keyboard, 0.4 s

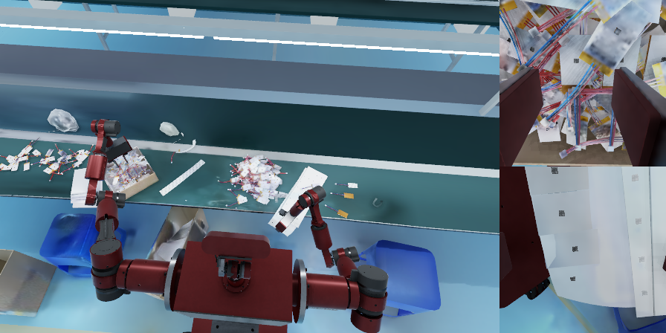R 185 1289 484, -17 98 4, 66 8 74, 92. L -661 1199 779, -1 100 0, 79 0 61, 41. Camera 1335, 1 84 53, 100 -1 0

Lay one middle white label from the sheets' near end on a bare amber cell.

R> s11 k6 q5 l5 x1
